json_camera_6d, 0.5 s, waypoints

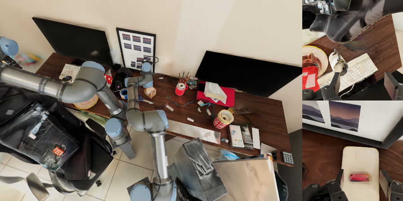R -32 -247 1444, 1 4 100, 100 1 -1, 56. L -823 -219 897, -21 22 95, -75 -66 -1, 67. Camera 1194, 0 -50 -86
{"right": {"position": [-0.032, -0.247, 1.444], "rotation": [0.014, -0.999, 0.039, 1.000, 0.013, -0.014], "gripper": 0.056}, "left": {"position": [-0.823, -0.219, 0.897], "rotation": [-0.631, 0.715, -0.299, -0.748, -0.664, -0.009], "gripper": 0.067}}

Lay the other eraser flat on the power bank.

{"right": {"position": [0.119, -0.264, 1.358], "rotation": [0.328, -0.945, 0.022, 0.943, 0.326, -0.065], "gripper": 0.056}, "left": {"position": [-0.822, -0.219, 0.897], "rotation": [-0.631, 0.715, -0.300, -0.748, -0.663, -0.009], "gripper": 0.066}}
